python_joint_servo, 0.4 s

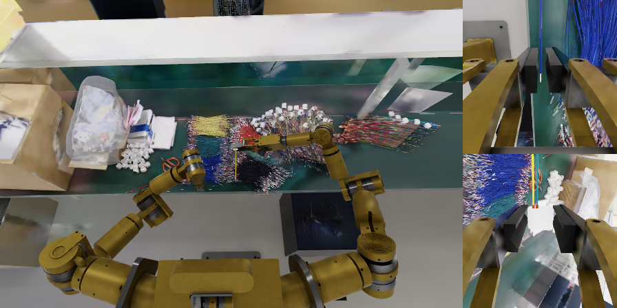R joints -45 59 75 -89 82 81 -141, 517 -55 252, 17 85 -50, -12 52 85, 29. L joints 26 103 -42 -65 -41 117 -160, 408 123 34, 1 1 -100, 100 -2 1, 9. Camera -14 -48 1226, 46 2 -89, -1 -100 -2
right.servo_j([-0.782, 1.023, 1.315, -1.546, 1.425, 1.413, -2.469])
right.gripper.move(0.029)
left.servo_j([0.457, 1.799, -0.727, -1.129, -0.707, 2.038, -2.800])
left.gripper.move(0.009)

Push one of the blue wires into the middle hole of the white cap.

right.gripper.move(0.000)
left.servo_j([0.505, 1.719, -0.763, -1.240, -0.708, 2.083, -2.777])
left.gripper.move(0.010)
